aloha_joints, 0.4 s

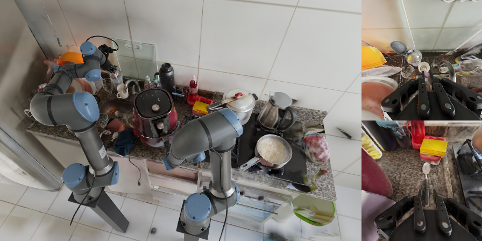R joints -50 -107 -144 13 68 30, 507 -178 52, 62 3 -78, 5 -100 0, 35. L joints -67 -102 -96 -45 79 20, 683 400 278, 48 0 -88, 0 -100 0, 15. Camera -301 -312 1227, 59 15 -79, 25 -97 0
[-1.161, -1.780, -1.677, -0.793, 1.384, 0.345, 0.17, -0.864, -1.873, -2.509, 0.231, 1.187, 0.528, 0.39]

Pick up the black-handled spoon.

[-1.172, -1.809, -1.661, -0.800, 1.395, 0.341, 0.00, -0.865, -1.872, -2.509, 0.231, 1.187, 0.528, 0.39]
